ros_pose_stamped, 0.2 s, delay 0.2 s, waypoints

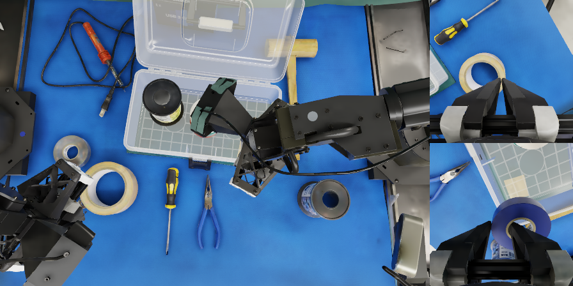R -58 -95 148, 1 2 -100, 88 -48 0, 22. L -171 199 175, -16 -25 -95, -82 57 -1, 0. Camera -136 3 669, 19 -5 -98, 1 -100 5
right_pose: {position: {x: -0.0578, y: -0.0954, z: 0.1476}, orientation: {x: -0.861, y: -0.509, z: -0.007, w: 0.005}}
right_gripper: {position: 0.0222}
left_pose: {position: {x: -0.1712, y: 0.1988, z: 0.1745}, orientation: {x: 0.458, y: -0.876, z: 0.075, w: 0.132}}
left_gripper: {position: 0.0000}

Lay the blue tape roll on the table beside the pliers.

right_pose: {position: {x: -0.1155, y: -0.0889, z: 0.1347}, orientation: {x: -0.916, y: -0.401, z: -0.009, w: -0.004}}
right_gripper: {position: 0.0000}
left_pose: {position: {x: -0.1711, y: 0.1991, z: 0.1742}, orientation: {x: 0.458, y: -0.876, z: 0.072, w: 0.131}}
